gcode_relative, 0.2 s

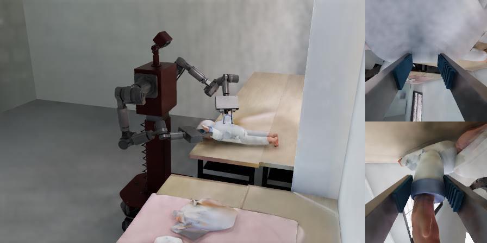R 364 -141 103, 63 76 -11, -76 64 8, 45. L 449 21 126, 24 -57 -79, 92 38 0, 41. Base. Camera 876 -2039 888, -31 89 -34, 94 33 0

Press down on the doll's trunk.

T1 G91 G1 X-2.1 Y1.7 Z-0.3 A0.1 B0.4 C-0.8 S74.0
T2 G91 G1 X-0.3 Y-0.2 Z-0.1 A0.0 B0.0 C0.0 S39.9
